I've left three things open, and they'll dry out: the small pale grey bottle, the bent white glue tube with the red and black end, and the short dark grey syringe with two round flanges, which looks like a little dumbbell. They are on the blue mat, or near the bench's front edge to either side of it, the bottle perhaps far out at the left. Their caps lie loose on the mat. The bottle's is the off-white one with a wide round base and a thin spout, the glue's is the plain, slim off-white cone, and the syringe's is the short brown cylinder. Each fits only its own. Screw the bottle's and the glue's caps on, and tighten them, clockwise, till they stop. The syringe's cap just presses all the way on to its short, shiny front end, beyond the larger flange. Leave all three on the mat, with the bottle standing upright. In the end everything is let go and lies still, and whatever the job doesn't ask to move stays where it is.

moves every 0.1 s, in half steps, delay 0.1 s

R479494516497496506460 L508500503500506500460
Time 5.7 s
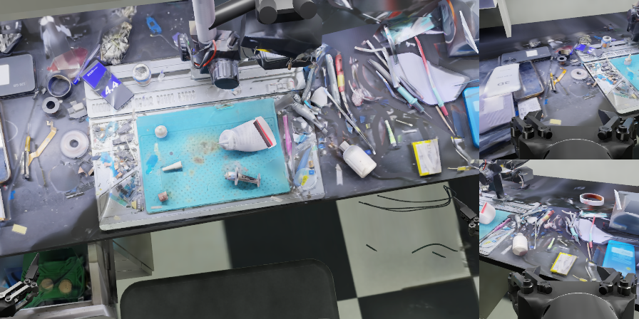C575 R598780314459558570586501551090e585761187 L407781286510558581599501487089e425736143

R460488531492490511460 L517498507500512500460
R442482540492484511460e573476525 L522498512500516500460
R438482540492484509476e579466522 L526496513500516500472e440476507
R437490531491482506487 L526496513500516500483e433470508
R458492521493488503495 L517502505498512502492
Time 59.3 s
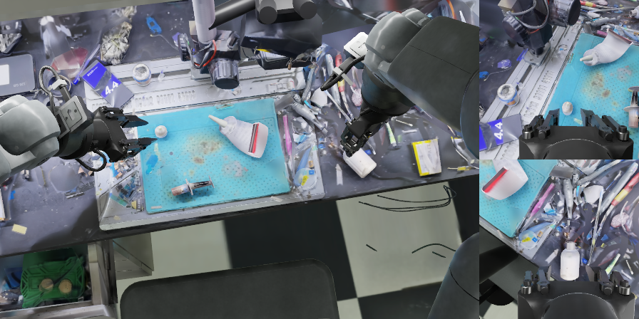C575 R551785331497599484570513570057e567634293 L460791339550581530550501413035e382668269

R511506498 L498508502
R506504499 L502504500
L502504498
hold
hold
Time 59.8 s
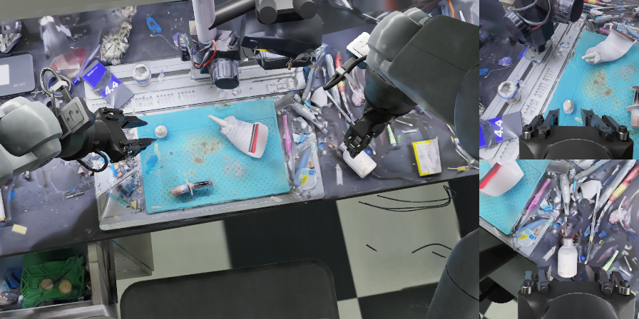C575 R553786331498598483571513569057e566635294 L460792339549582530551502414035e382669270

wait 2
R501524496500502500495 L507514505
R499544492500502500495 L511524508
R500542490 L509524506
R498534489 L507516505
R497530495 L507514505
R497528493 L508512503
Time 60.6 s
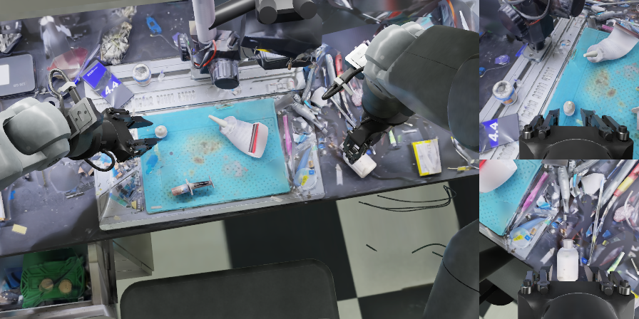C575 R553794329498598483572513569053e566639298 L462797341549582530551502414035e384672273

R497524495 L506510503e498516502
R498514500 L504506503e496512499
R498510500 L502506502
R498510502 L501506504
R498512502 L504506503
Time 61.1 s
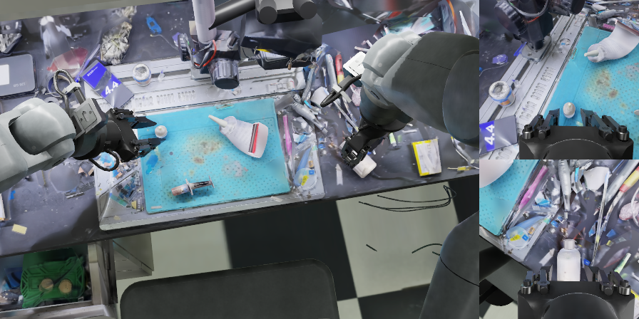C575 R553798328498598482572513569053e566642300 L463799341549582530551502414035e384674274

R496510501 L504504503
R496510501 L504506503
R498510502e511510504 L504506503
R498508502e511508504 L504506503
R498504502500502500460 L502502502500498498464
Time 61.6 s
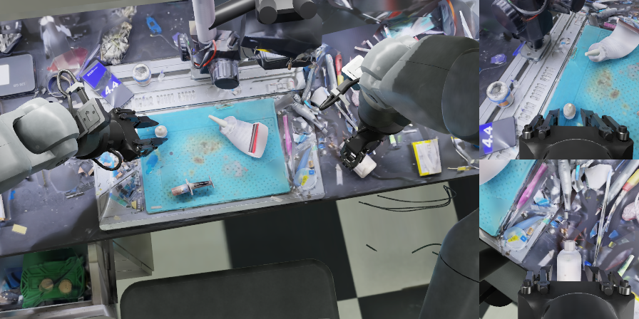C575 R553801328498598482572513569053e566644301 L464801342549582530551502414035e385675275

R498502502500502500460 L502500500500498498464
R500500502500500500460 L500500498500500500476
R498500502500500500464 L500500498500500500480
R498500502500500500464 L500500498500500500480
R498500502500500500464 L500500498500500500480
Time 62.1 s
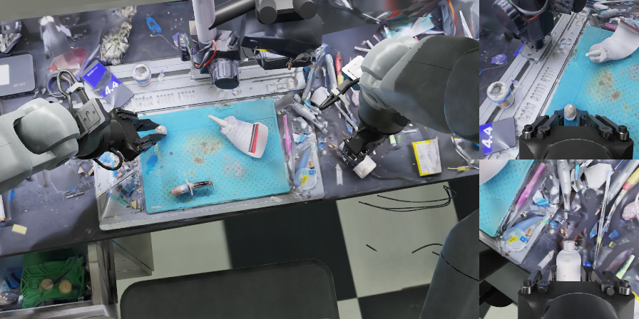C575 R553801328498598482572514568037e567644301 L464801342549582531552502414020e385675275

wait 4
R500492500 L500496500
R498484500 L500494500
R486458498 L500486500
R474438495502498502490 L500480498
R476450500 L502482498
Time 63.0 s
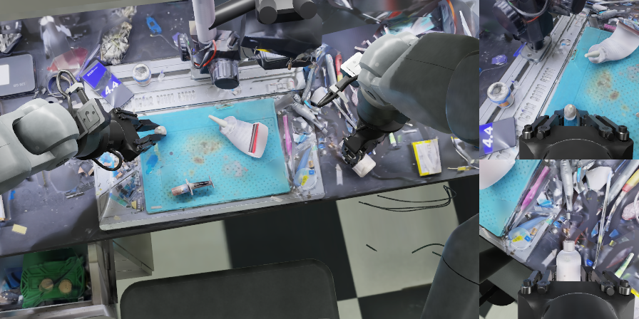C575 R551795327498598482572514568037e568640298 L464799342549582531552502414020e384674274

R468458496506490513490 L503476494
R455458490510482524490 L503466492499502496490
R441456489513480531490 L506452487500504490490
R433460488511480530490 L505448485502504486490
R457476488507488518490 L504466489502502490490e473504469
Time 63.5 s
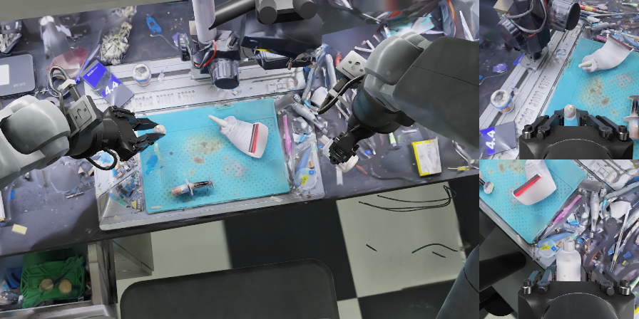C575 R539785326482598489558520579037e574633291 L465790339554579530550499413020e381671269

R455482490507490518490 L504470487501502492490e475508469
R441482489508484522490 L510462479500504488490
R451486489505488517490 L507468485500504490490
R449488489507488518490e544514494 L506468487502504490490
R435488486510484524490e552522495 L508462479502504488490
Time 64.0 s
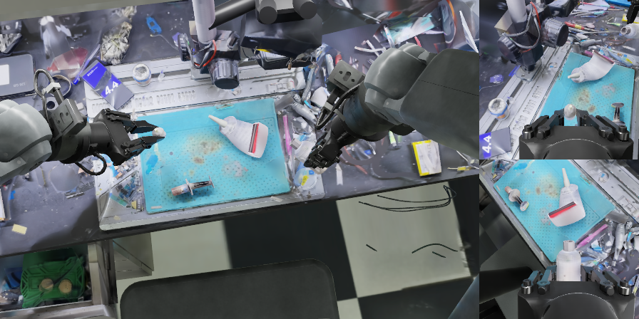C575 R529782325470595492547522586037e579633288 L466783336560574529548496412020e376672262

R442490485506488521490 L505468483502502490490
R446494486505486519490 L507470481501504492490
R433496488508482522490 L509464475502506490490
R444498484507488519490 L507468481502504490490e479514468
R444500482507488519490e528532511 L508470479500502488490e478518466
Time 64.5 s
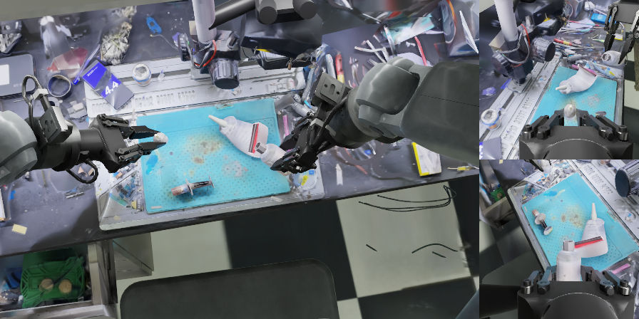C575 R514780322454588495531522593037e586638289 L468774331567568528544493411020e371671255

R434500484508482522490e529540517 L513466472501504486490
R446498486505486519490 L510474477500504490490
R447500488507486519490 L512472478502504488490
R439500491510484524490 L513468472503506484490
R455504490505488517490 L510478479500504488490
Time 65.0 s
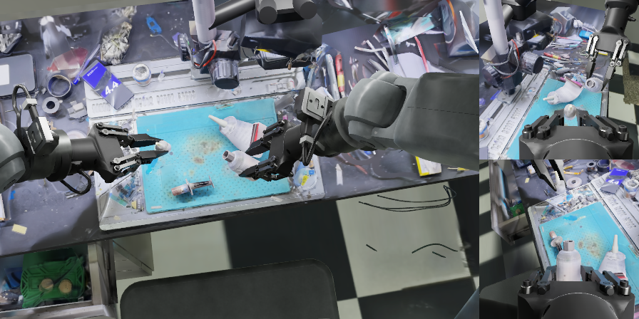C575 R499779320439579494514518597037e591645293 L470767325575560526541489409020e367674248

R463504491505490517490 L509486483500504490490
R459500493509486520490 L511486482500504488490
R463504491507488518490 L511490482500504490490e491522484
R470502495505488515490e514540515 L511496484502504490490e492522490
R474502495505488515490e514538513 L512500488502502490490
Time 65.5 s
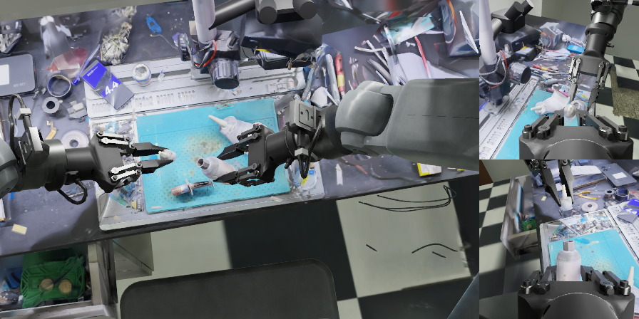C575 R489780317429569491500513599037e591653298 L473763321582552524536486408020e365677244

R478500498505492515490 L510502490499502492490
R485502495504492511490 L508502489499502492490
R488500498503494509490 L505502495499502494490
R490498498501496506490 L503506496
R491498496501496506490 L504506499500502498490
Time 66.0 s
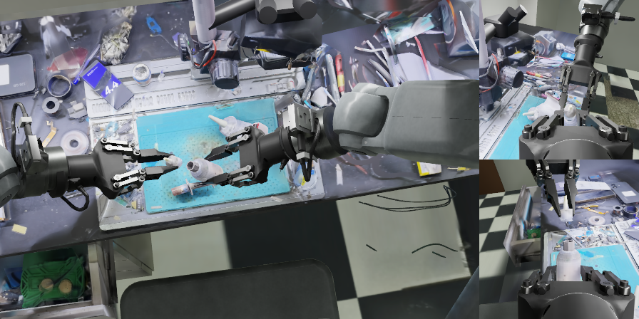C575 R484780317422562488491509599037e592660300 L475764318585547523533484407020e365680244

R489496496503494507490 L509508497
R490498498503494507490 L507510497500500498490
R492498499501496504490 L506506499
R496498497 L504504499
R498498498
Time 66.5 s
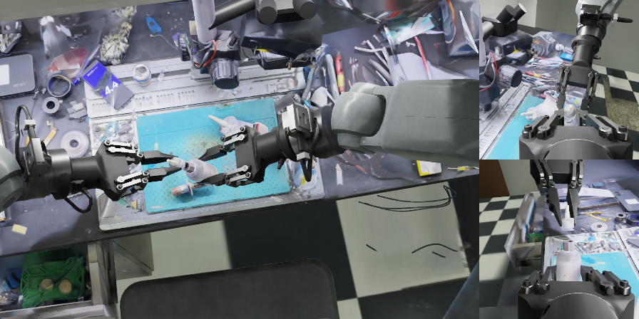C575 R483780317420559487488507599037e592662301 L476765318586546523533484407020e365681245

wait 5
L500506500501500496490
L502514502
L502520502
L504516503
L504514501
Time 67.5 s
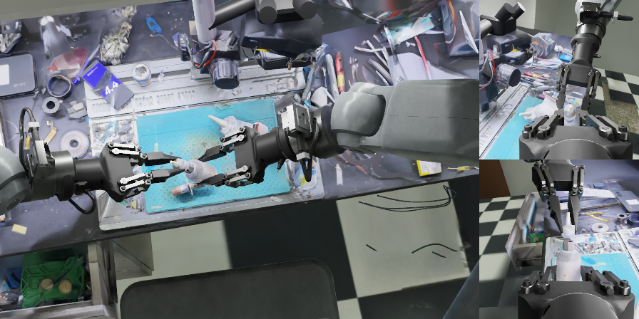C575 R482779316420559486488507599037e592662301 L478767318587544523533483407020e366682247

L504514501
L502510500
L502508500
L504508501
L502508500
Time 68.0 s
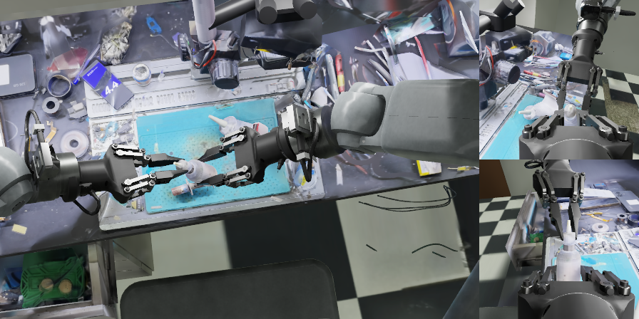C575 R482779316420559486487507599037e592662301 L479770318587544523533483407020e366683249

L500504500
hold
L500502500498502500516
L500502500498502500516
L500502502500500500514
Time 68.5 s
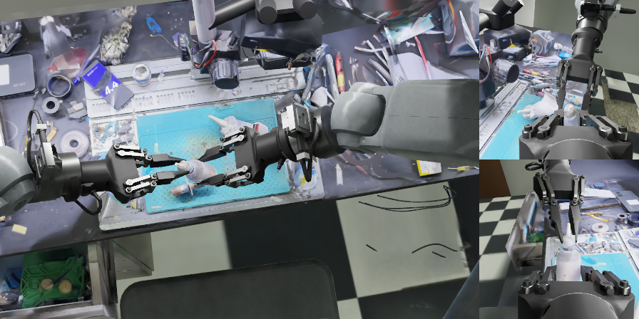C575 R482779316420559486487507599037e592662301 L479771318587544522532483407026e367683249

L498500502500498500505
hold
hold
hold
L500500500496502509500
L500502500493504519500
